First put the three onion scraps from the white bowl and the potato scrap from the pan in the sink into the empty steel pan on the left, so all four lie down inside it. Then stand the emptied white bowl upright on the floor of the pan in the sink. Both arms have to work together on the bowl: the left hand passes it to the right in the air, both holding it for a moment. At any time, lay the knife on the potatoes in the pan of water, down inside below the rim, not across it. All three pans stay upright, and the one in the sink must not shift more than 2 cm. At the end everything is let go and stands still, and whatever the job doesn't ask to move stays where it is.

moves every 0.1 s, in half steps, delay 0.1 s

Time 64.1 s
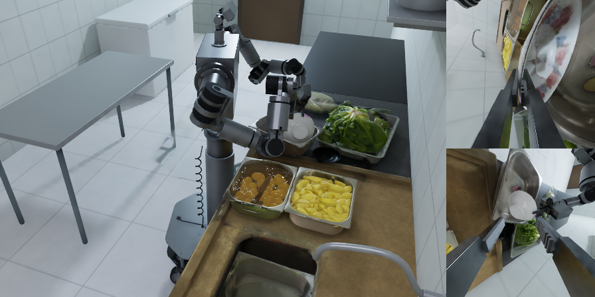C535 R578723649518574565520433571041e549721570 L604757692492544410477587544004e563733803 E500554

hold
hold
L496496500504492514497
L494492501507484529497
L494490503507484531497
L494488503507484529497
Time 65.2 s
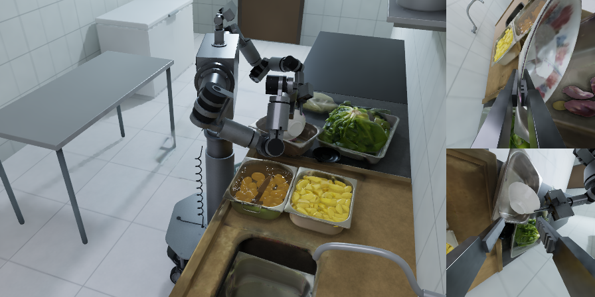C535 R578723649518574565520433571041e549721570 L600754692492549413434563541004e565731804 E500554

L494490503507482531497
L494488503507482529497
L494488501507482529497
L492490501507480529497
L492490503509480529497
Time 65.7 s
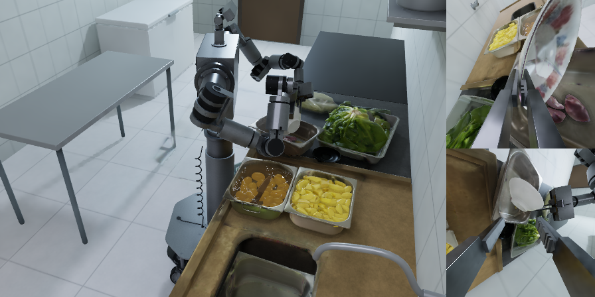C535 R578723649518574565520433571041e549721570 L599751693493553416411534529004e567729805 E500554

L494490503509480529497
L494490503507480529497
L494490501507480529497
L494490501507480529497
L492488501507480529497
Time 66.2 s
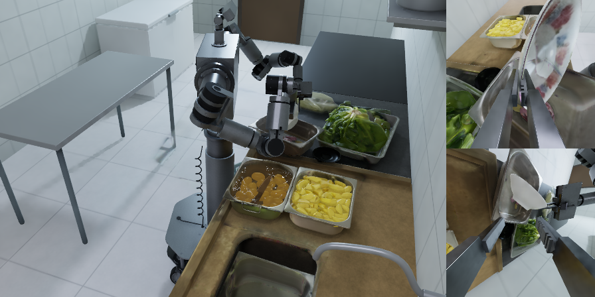C535 R578723649518574565520433571041e549721570 L597748694493558419401504512004e568727804 E500554

L492488503507480529497
L494488503507478527497
L494490501507478527497
L494490501507478527497
L492490501507476527497
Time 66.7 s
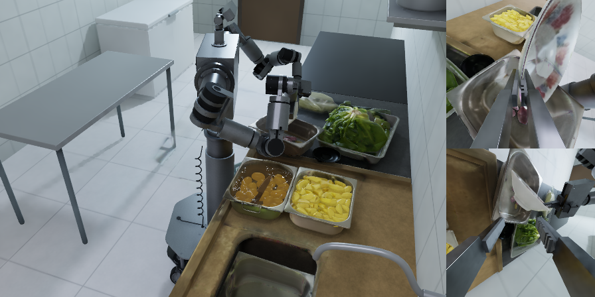C535 R578723649518574565520433571041e549721570 L595746694493562422403476490004e570725803 E500554

L492488503507476527497
L494488503507478527497
L494490501507478527497
L494490501507476527497
L494488501507478527497
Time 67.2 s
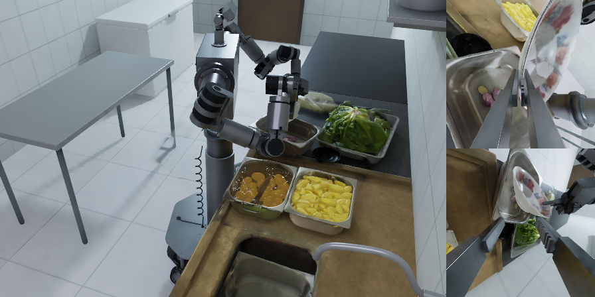C535 R578723649518574565520433571041e549721570 L593743695493565425418453467004e571723801 E500554

L492488501507478527497
L492490501507476527497
L494490503507474525497
L494488503509474525497
L494488501509476525497
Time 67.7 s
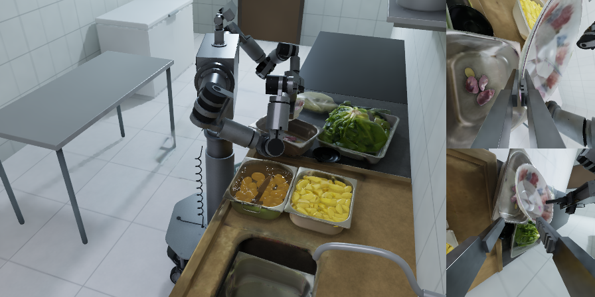C535 R578723649518574565520433571041e549721570 L591741695493568427440439448004e573722799 E500554

L494488501507476523497
L492490501507474525497
L492490501507474525497
L494488501507474523497
L494488503507474525497
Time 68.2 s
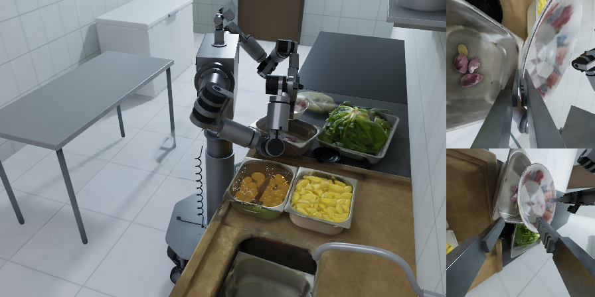C535 R578723649518574565520433571041e549721570 L589738696494573432475432431004e575719796 E500554

L492488503507476525497
L496494500504486514497
hold
hold
hold
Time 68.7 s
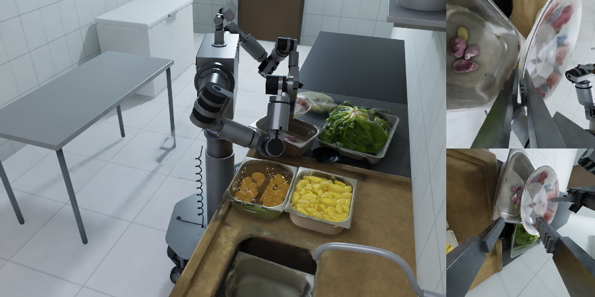C535 R578723649518574565520433571041e549721570 L588736696493574433494433426004e576718794 E500554

R503508508500500500489
R504518516500500500489
R504520518
R504518518
R504518516
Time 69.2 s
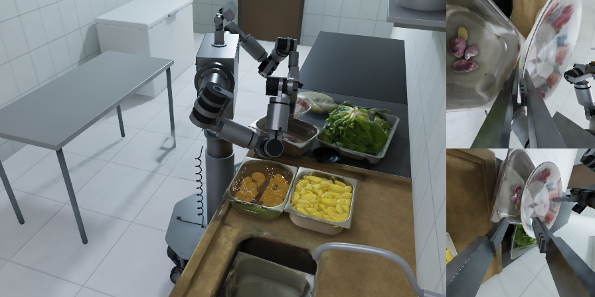C535 R579726651518574565520433571031e548722572 L588736696493574433494433426004e576718794 E500554

R503514512
R503512512
R503512512
R503510512
R503510510
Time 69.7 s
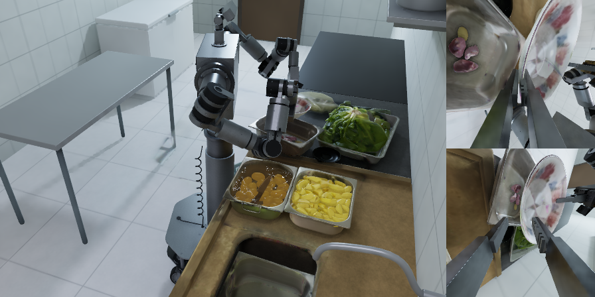C535 R580730655518574565520433571031e546725574 L588736696493574433494433426004e576718794 E500554

R503510508
R501508508
R501506508
R503506506
R503506506
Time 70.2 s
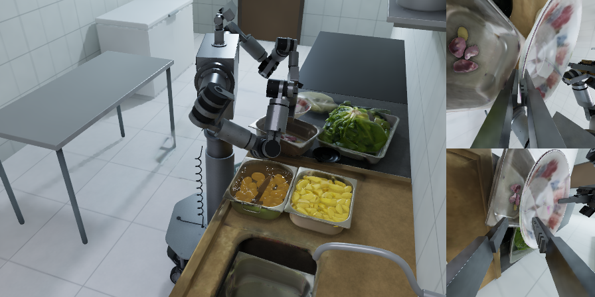C535 R581732657518574565520433571031e546726575 L588736696493574433494433426004e576718794 E500554

R501504506
R500504504
R500504504
R500504504
R500504504
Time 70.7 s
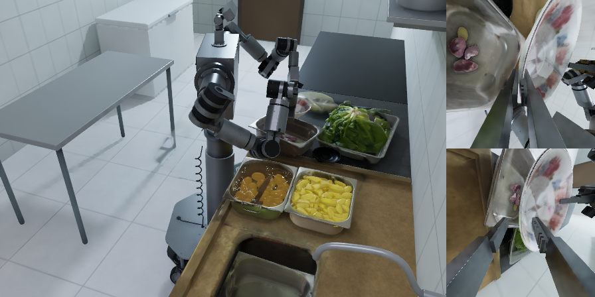C535 R581733658518574565520433571031e545726575 L588736696493574433494433426004e576718794 E500554

R500502504
R500502504
R500504502
R500504502e503496492
R502502504e503494492
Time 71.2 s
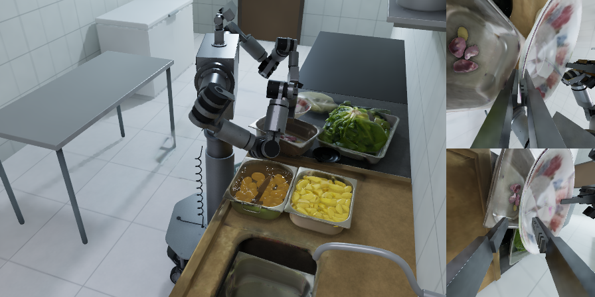C535 R581734659518574565520433571031e545727576 L588736696493574433494433426004e576718794 E500554

R502502502
R500504502
R500504504
R500502504
R500502502500500500469
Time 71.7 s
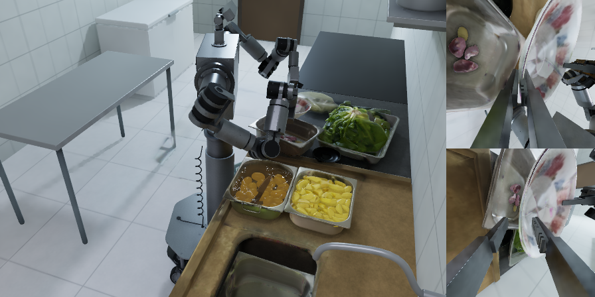C535 R581735660517574565519433571031e545727575 L588736696493574433494433426004e576718794 E500554

R500500500500500500469
R500500500500500500490
hold
hold
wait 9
L500498500500500500533
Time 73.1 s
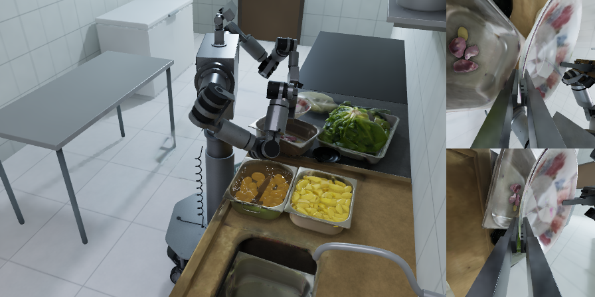C535 R582735660517574565519433572004e545727575 L588736696493574433495433426004e576718794 E500554

L500498500500500500533
L500500500500500500517
hold
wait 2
L501490510
L502478520
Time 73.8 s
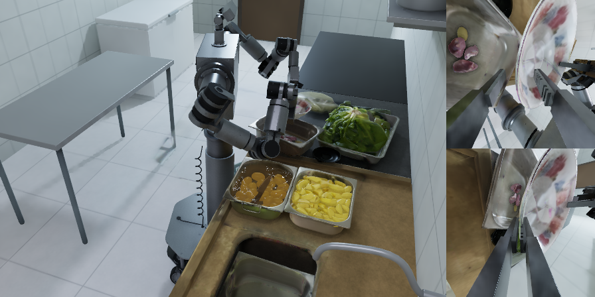C535 R582736660517574564519433572003e545727575 L588735696493574433494433426036e576717795 E500554

L504456540500500500524
L506440554500500500524
L507436560502500500506
L507434560
L504462534
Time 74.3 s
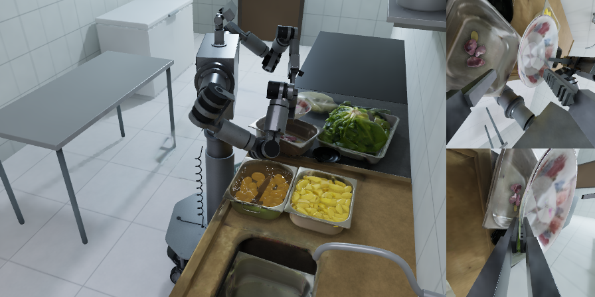C535 R582736660517574564519433572003e545727575 L589722708493574433494433426060e578710801 E500554

L501490510
hold
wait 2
R504498496e500500498
R516494484502506498498e497504494
R533490466506510497498e493510487
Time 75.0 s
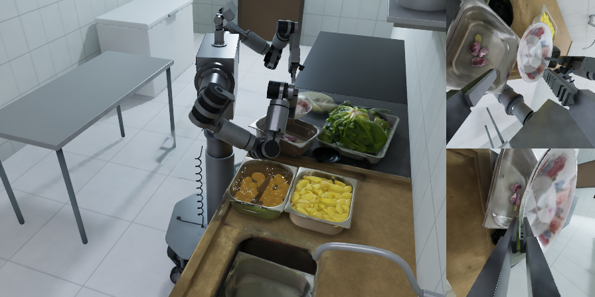C535 R582735659518574565520433571003e545727574 L590718711494574433494433426060e579706804 E500554

R546490447508514497498e488514479
R558490425508520497498e483518474
R566490404508524497498e479520470
R570494382510530495498e474524467
R569500360508534495498e468528461
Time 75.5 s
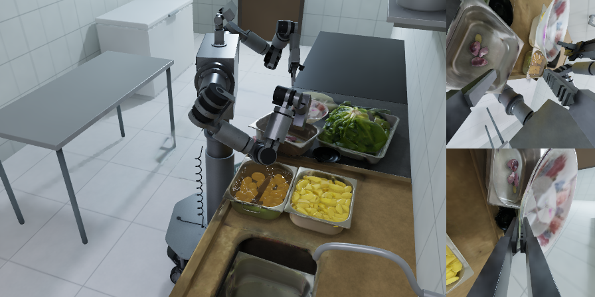C535 R597733641532568566529427562003e541731568 L590718711494574433494433426060e579706804 E500554

R563508336508536497498e465526459
R553514317506538497498e459528460
R537524301504542498498e456528461
R520534289502544500498e451528459
R498542279502544502498e449526459
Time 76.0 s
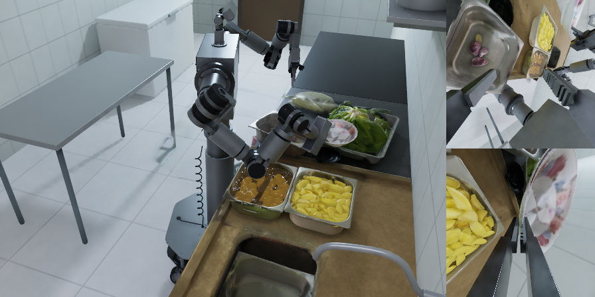C535 R611736593556563554545423544003e530739558 L590718711494574433494433426060e579706804 E500554

R474546275500546502498e446524464
R450550278498546504498e444522466
R427554287499544506498e446518467
R408554299499544508498e446516469
R394552314499542508498e447514471
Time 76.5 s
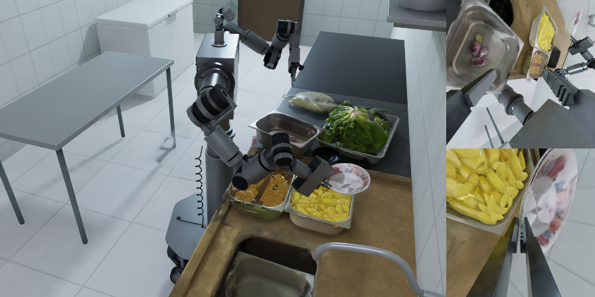C535 R600749535571566526562425522003e517745549 L590718711494574433494433426060e579706804 E500554

R384548333497538508498e451510475
R378544354499536508498e454508479
R378540376499534508498e458506480
R382534396499530508498e462504484
R393528417501524506498e466502485
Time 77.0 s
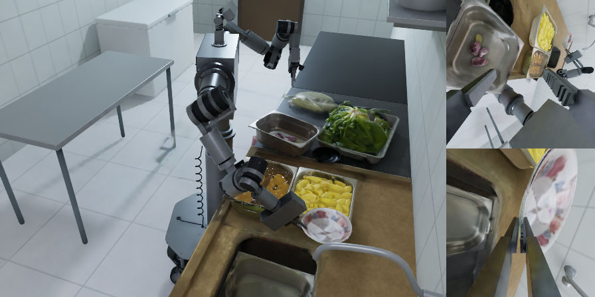C535 R569762495570571501571430500003e505748543 L590718711494574433494433426060e579706804 E500554

R407522436501520506498e472500487
R424518452501518506498e479500492
R444512468500512504498e483500496
R468506481500506502498e492500497
R489502493e498500500
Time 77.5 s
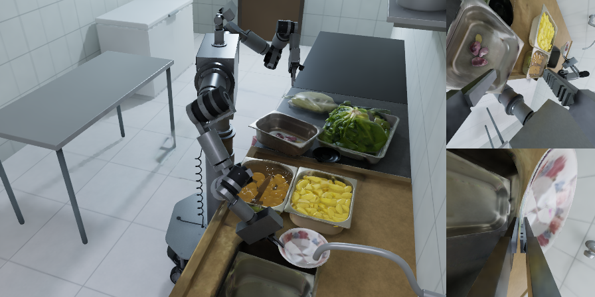C535 R548767482566574491573433489003e498748540 L590718711494574433494433426060e579706804 E500554

hold
hold
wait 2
R494510499498496502498
R488520499499492506498
R486524500501490508498
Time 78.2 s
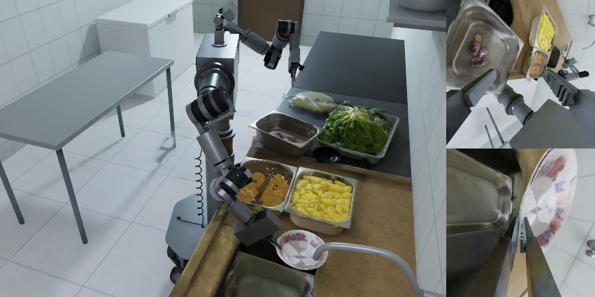C535 R547768481566575491574434490003e497748540 L590718711494574433494433426060e579706804 E500554

R486524498501490506498e456498487
R486524498499490506498e452498487
R486518498499492506498
R488518497499492506498
R488522497499490506498
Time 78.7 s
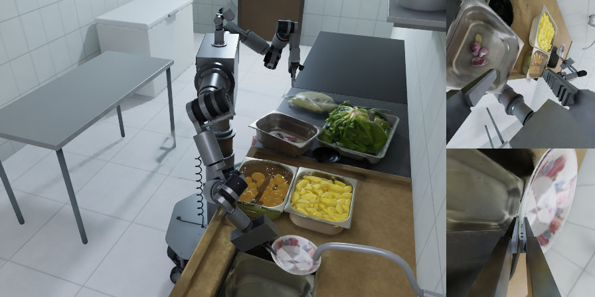C535 R543775481561579497579439497003e489747538 L590718711494574433494433426060e579706804 E500554

R486524500501490508498
R486524498501490508498e472492487
R486522498499490506498e470492487
R488518497499492506498
R488518499501492506498
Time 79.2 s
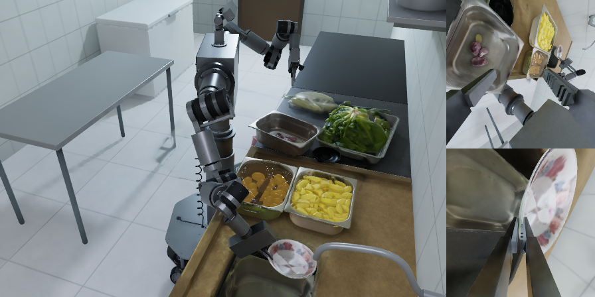C535 R540781480556583502583444505003e485746535 L590718711494574433494433426060e579706804 E500554

R486522498499490506498
R486524498499490508498
R486524498499490508498
R486522498499490506498
R488518497501492506498
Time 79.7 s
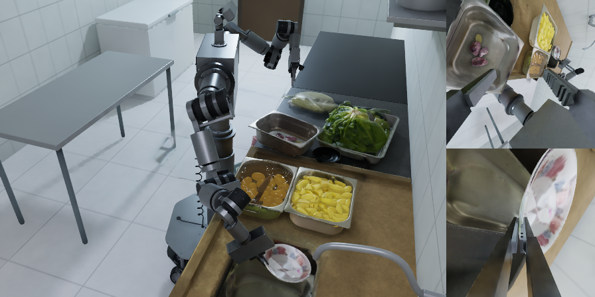C535 R536787480550586506585450513003e483744533 L590718711494574433494433426060e579706804 E500554

R490518499501492506498
R490522497499490506498
R488524497499490508498
R488524497499490508498
R488526497501490508498
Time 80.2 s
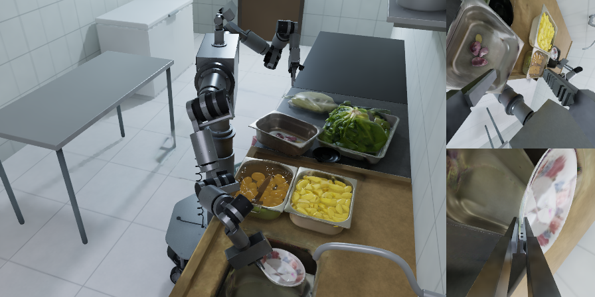C535 R533793479544589510587455521003e482742531 L590718711494574433494433426060e579706804 E500554

R492518499501492506498
R496516498
R496524498
R494528501
R494526501500498502498
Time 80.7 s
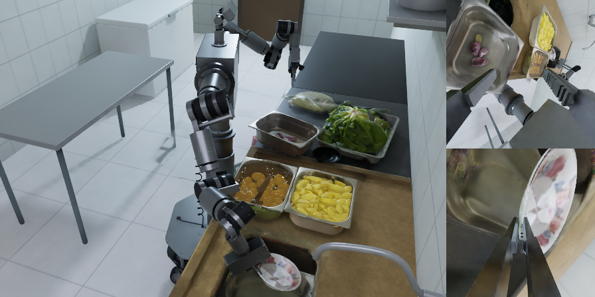C535 R531799479540591512587458526003e481741530 L590718711494574433494433426060e579706804 E500554

R496526498
R496528498
R496524500
R498524500
R498526500
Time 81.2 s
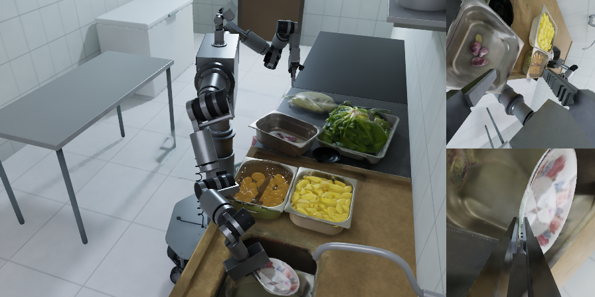C535 R530805479539591512587459526003e481742530 L590718711494574433494433426060e579706804 E500554

R500526500
R500528500
R500528500
R500526500
R500526500
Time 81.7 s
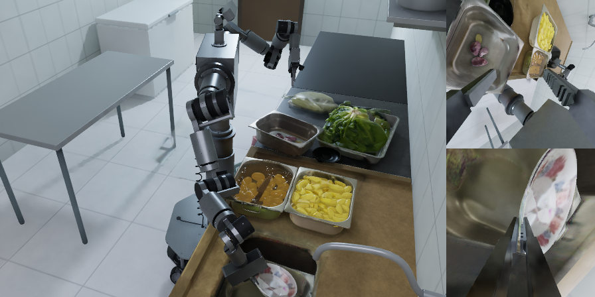C535 R529814479538592512588460526003e482742531 L590718711494574433494433426060e579706804 E500554

R500516500
R500516500
R500524500
R500528500
R502528500
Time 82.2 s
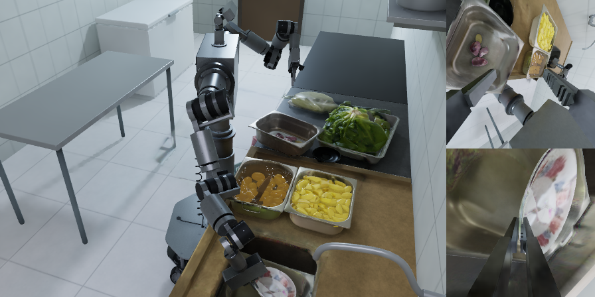C535 R529820479538592513588460526003e483742530 L590718711494574433494433426060e579706804 E500554

R502526498
R500526498
R500526498
R500514500
R500508500
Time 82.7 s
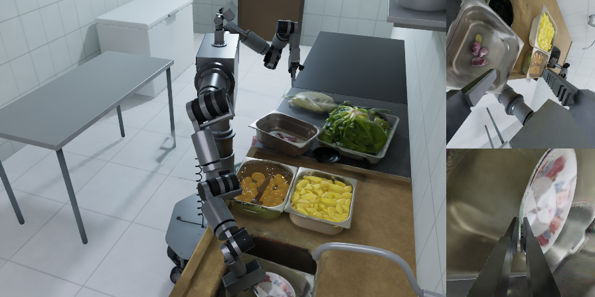C535 R529827479538591513588460526003e485741529 L590718711494574433494433426060e579706804 E500554

R500512500
R502512500
R502508498
R500504498500498500523
R500500500500498500523
